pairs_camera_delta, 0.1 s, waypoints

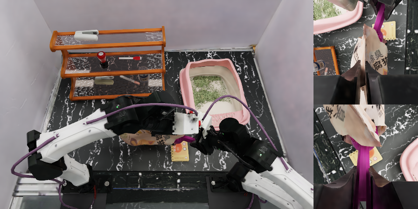R 141 138 804, -74 -7 67, 49 -74 46, 20. L 44 70 719, 62 17 76, -5 98 -18, 6. Camera 934, -1 -51 -86

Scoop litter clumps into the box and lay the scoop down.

R: position x=-2 y=+0 z=+2 rotation rx=-1.4 ry=-2.7 rz=-0.5 grip=-20 | L: position x=+0 y=+0 z=+6 rotation rx=-1.3 ry=-0.8 rz=+1.2 grip=-6
